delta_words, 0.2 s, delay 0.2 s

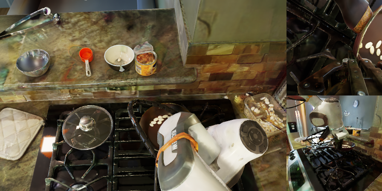R 135 737 347, -23 91 35, -51 -42 75, 5. Camera 873, 0 79 61, 100 1 0

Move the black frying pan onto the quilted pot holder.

R left 3 up 1 near 2 tipaway 0 close 5
